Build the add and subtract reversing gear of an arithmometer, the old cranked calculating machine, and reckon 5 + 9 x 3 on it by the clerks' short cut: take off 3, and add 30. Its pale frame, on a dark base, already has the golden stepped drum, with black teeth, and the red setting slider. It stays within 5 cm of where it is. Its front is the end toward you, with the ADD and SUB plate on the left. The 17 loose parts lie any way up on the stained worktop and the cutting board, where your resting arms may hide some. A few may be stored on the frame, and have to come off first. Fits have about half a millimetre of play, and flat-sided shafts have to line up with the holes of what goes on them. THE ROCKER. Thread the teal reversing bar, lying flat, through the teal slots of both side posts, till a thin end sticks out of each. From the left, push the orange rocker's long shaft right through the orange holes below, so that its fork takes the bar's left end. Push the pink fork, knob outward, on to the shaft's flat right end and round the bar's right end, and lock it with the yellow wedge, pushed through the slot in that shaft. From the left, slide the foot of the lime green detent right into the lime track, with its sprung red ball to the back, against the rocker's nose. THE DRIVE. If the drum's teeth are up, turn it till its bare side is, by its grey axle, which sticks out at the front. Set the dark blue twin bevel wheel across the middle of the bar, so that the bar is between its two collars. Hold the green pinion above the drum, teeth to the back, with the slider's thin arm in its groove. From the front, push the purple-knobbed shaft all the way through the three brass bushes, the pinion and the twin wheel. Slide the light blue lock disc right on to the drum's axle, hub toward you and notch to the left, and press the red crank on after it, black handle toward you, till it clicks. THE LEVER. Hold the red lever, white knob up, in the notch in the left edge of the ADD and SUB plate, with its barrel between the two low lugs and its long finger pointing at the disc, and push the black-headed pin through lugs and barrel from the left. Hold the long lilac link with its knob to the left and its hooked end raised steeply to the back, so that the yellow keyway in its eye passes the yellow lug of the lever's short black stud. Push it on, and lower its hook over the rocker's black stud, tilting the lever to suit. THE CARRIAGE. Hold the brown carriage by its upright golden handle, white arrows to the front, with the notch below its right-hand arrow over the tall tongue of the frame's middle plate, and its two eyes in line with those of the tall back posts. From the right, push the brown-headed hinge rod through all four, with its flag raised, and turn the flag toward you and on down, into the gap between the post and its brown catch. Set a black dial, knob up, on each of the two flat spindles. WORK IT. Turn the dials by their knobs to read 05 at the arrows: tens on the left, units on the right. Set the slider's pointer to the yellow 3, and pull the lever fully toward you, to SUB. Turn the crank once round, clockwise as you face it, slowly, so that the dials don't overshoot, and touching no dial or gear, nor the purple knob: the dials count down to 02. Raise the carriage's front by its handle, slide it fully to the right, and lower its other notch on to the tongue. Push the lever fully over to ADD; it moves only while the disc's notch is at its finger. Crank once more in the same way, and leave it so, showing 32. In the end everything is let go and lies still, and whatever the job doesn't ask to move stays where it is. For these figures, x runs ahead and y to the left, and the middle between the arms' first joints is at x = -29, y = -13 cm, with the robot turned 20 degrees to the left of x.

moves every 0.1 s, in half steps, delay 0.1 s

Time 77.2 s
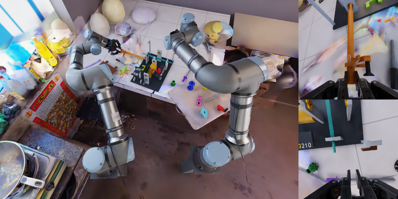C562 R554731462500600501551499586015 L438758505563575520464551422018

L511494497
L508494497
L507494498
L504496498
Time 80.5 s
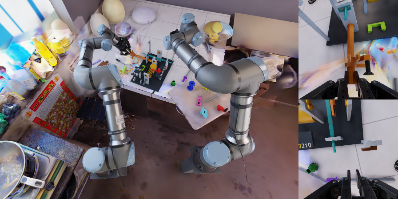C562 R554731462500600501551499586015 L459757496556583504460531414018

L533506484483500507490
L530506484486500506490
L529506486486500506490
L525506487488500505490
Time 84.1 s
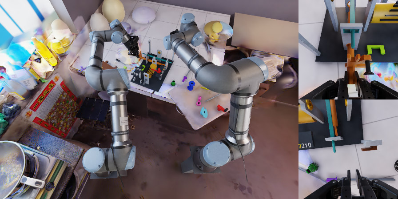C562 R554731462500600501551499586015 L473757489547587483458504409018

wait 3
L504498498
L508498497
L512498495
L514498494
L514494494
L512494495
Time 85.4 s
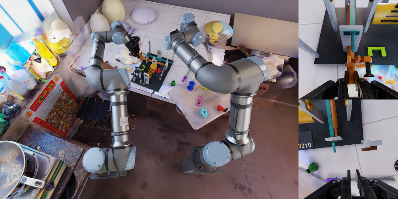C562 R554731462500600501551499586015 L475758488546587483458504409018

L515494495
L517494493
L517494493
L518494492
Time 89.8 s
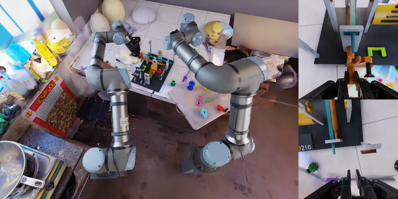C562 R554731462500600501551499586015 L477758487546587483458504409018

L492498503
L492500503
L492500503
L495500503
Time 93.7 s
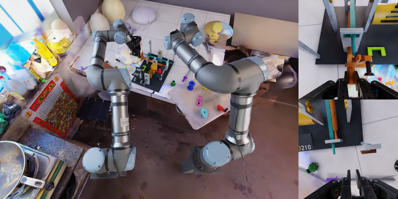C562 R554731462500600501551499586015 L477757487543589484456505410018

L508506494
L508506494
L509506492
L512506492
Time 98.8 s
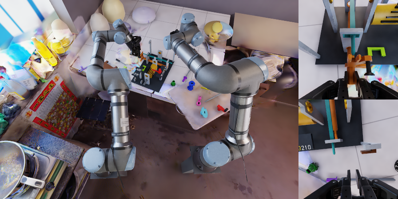C562 R554731462500600501551499586015 L477757487543589484457505410018

L504508496496498496490
L504508496
L504508496
L504508496
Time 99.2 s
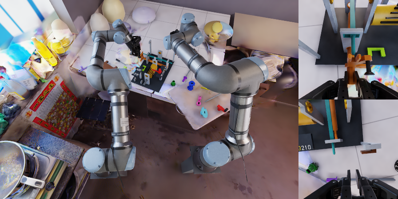C562 R554731462500600501551499586015 L477757487545588483457504410018

L504508496
L504508496
L504508496
L504508496
L504508496
L504508496
L504508496
L504508496
L504508496
L504508496
L504508496
L504508496
L504508496
L504508496
L504508496
L504510496
L504510496
L504510496
L505510494
L505512494
L505512494
L505512494
L505512494
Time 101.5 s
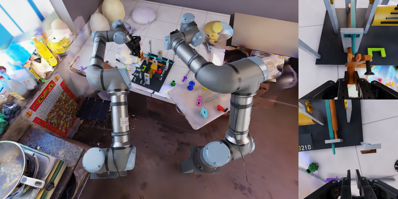C562 R554731462500600501551499586015 L477757487545588483458504410018

L505514494
L505514494
L505514494
L505514494
L505512494
L505512494
L505512494
L505512494
L505512494
L505512494
L505512494
L505512494
L505512494
L505512494
L505512494
L505512494
L505512494
L505512494
L504512496
L501512496
L501512496
L500512497
L500510497
L497510497
L496510499
L497510497
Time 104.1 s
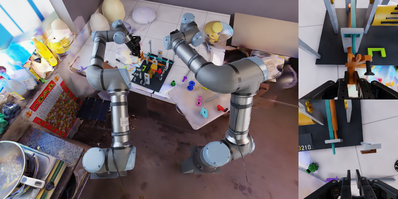C562 R554731462500600501551499586015 L477757487545588483458504410018

L497510497
L497510497
L497510497
L497510497
L499508499
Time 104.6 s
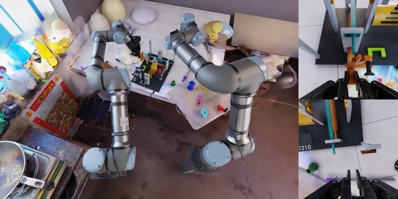C562 R554731462500600501551499586015 L477757487545587483458504410018

L499506499
L499504499
hold
hold
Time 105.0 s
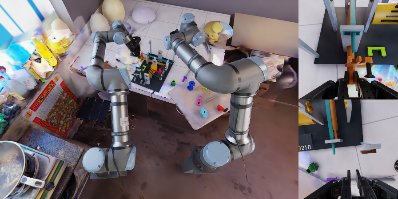C562 R554731462500600501551499586015 L476758487545587482458504410018

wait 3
L500496500
L500494500
L500494500
L499492501
L500492503
L500492503
L500492503
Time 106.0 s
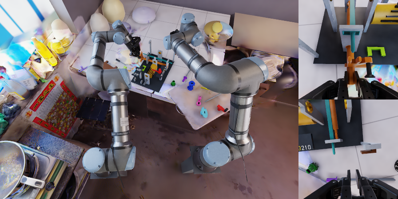C562 R554731462500600501551499586015 L476758487545587482458503409018

L500494503
L500496503
L500496503
hold
hold
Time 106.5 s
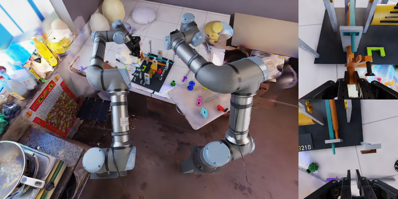C562 R554731462500600501551499586015 L476757487545587482458503410018

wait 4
L503502500
hold
hold
L503502500
L504502498
L504502498
L505502497
L505502497
L503500497
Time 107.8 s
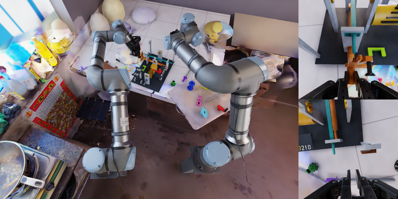C562 R554731462500600501551499586015 L477757487545587482458504409018

L503498497
L503498497
L503498497
L503496497
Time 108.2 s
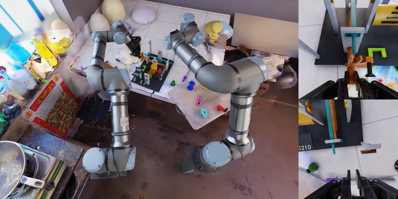C562 R554731462500600501551499586015 L477758487545587482458504409018

L503498497
L503498497
hold
hold
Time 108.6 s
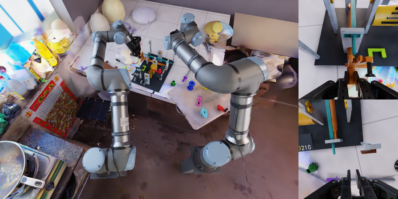C562 R554731462500600501551499586015 L477758487545587482458504409018

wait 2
L501498499
L504498498
L505498497499500501490
L507498495
L507498495497500503490
L507498495
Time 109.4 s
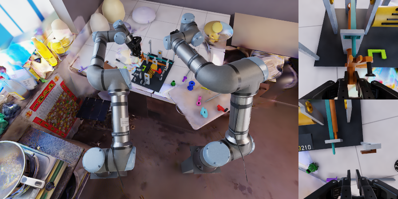C562 R554731462500600501551499586015 L478758486545587482458503409018

L508498494
L511498494497500503490
L514498494
L515498492
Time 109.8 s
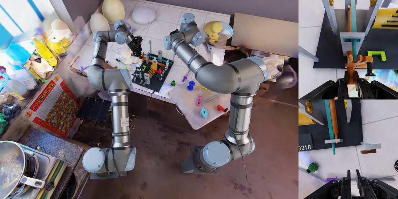C562 R554731462500600501551499586015 L480757486544588481458502409018

L511498494
L511498494
L512498495
L511498494
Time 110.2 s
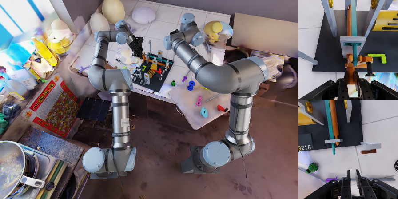C562 R554731462500600501551499586015 L481757485544588481458501409018

L512498495
L511498494
L511498494
L510498495
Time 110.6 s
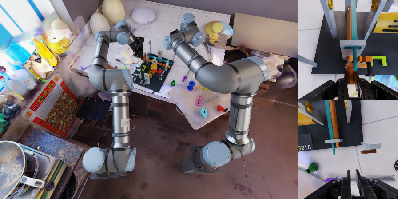C562 R554731462500600501551499586015 L483757484544588481458501409018

L508498497
L508498497
L505498497
L505498497
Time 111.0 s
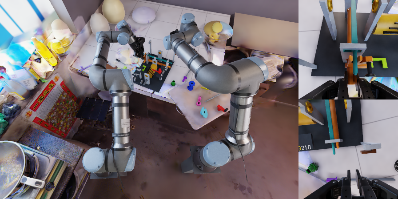C562 R554731462500600501551499586015 L484757483544588481458501409018

L505498497
L504498498
L504498498
L504498498
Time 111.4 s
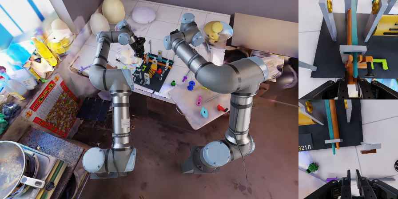C562 R554731462500600501551499586015 L485757483544588481458501409018

L503498497
L504498498
L505498497
L505498497
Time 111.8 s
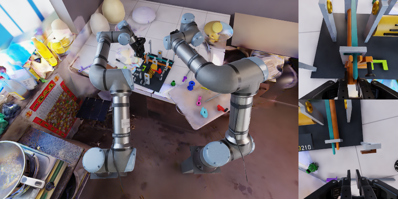C562 R554731462500600501551499586015 L485757483544588481458501409018

L507498495
L507498495
L507498495
L503498497
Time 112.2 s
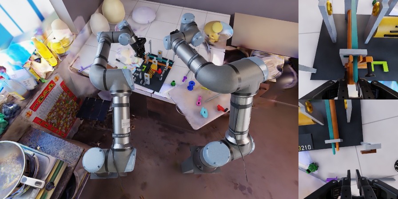C562 R554731462500600501551499586015 L486757483544588481458501409018

hold
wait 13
R506504490497504500500
R525510466490516499500
R548518428479534500500
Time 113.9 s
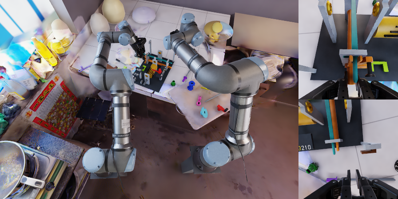C562 R554732462500600501552499586015 L486757482544588481458501409018

R577524383466554499500
R598528341454572497500
R613530303444588493500
R618526276438598488500
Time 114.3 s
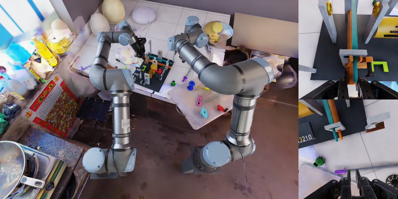C562 R562735450499599488567509574015 L486757482544588481458501409018

R615518259434604484500
R585510314448580486500
R574502317449578485500
R562496331454570483500
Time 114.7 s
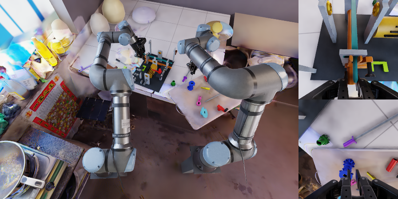C562 R574737427496594467589519542015 L486757483544588481458501409018

R554494342456564483500
R542492371464552487500
R527494412474536490500
R515496447484522494500
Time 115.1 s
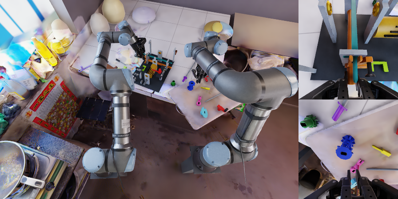C562 R582737406490586451598517510015 L486757483543588481458501409018

R508498473493512496500
R503498487496506499500
R501498493
R501498496
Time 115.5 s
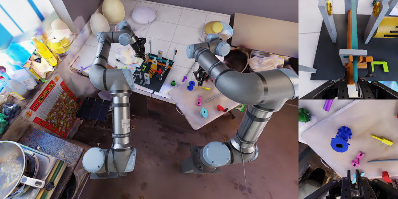C562 R583737401488584447599516502015 L486757483543588481458501409018

hold
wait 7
R506520487493510496500
R517562454472536486500
R528600418452562476500
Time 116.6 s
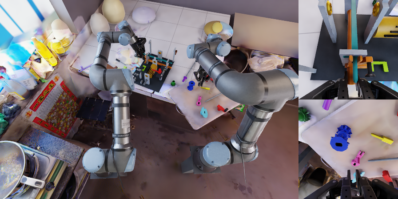C562 R584737400487583446599516500015 L486757483543588481458501409018

R528608408446568473500
R522586424456556477500
R514556448469536483500
R507532468481520491500
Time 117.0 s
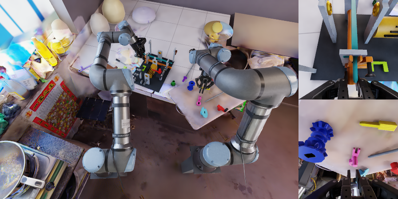C562 R587748391480574436597504475015 L486757483543588481458501409018

R503516484490510496500
R502510491494506498500
R501506496
R500504497
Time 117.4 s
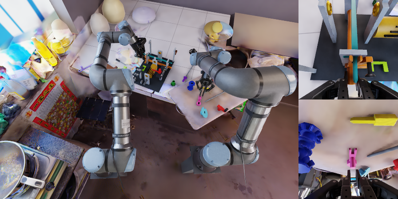C562 R587751389478571433595500469015 L486757483543588481458501409018

hold
hold
hold
hold
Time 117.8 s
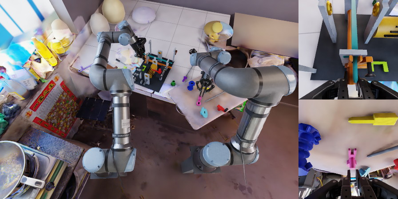C562 R587751388478570433595499468015 L486757483543588481458501409018

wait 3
R498506493501498501536
R495516485501498501536
R493524478501498501536
R491528474501500501536
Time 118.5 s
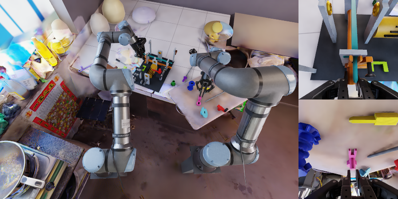C562 R587752387478570433595500468020 L486757483543588481458501409018

R490530469501500501527
R490532469501500501512
R490532469
R491528474
